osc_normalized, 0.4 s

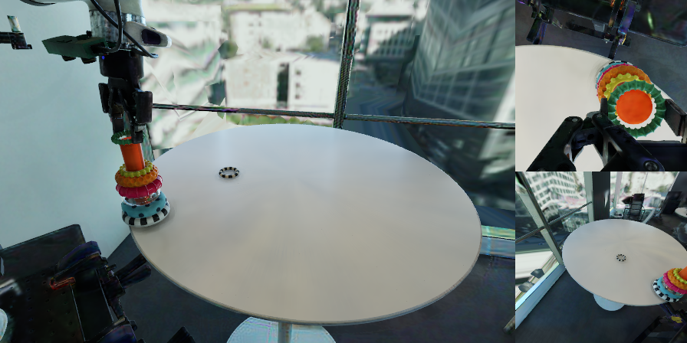R 332 131 202, -16 -5 -99, -28 96 0, 62. Camera 213 -453 415, 54 69 -48, 79 -61 0

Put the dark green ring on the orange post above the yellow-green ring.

[-0.011, -0.002, -0.064, 0.000, 0.000, 0.000, 0.51]
